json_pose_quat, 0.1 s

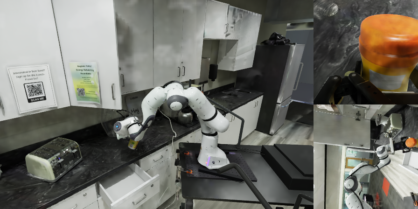R 565 -195 128, -22 -73 -65, -87 44 -20, 73. Camera 302 1081 883, 6 -94 -33, -100 -7 0
{"arm": {"position": [0.565, -0.195, 0.128], "rotation": [0.299, 0.440, -0.795, 0.292], "gripper": 0.073}}

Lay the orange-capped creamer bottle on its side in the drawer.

{"arm": {"position": [0.574, -0.148, 0.132], "rotation": [0.272, 0.431, -0.817, 0.268], "gripper": 0.033}}
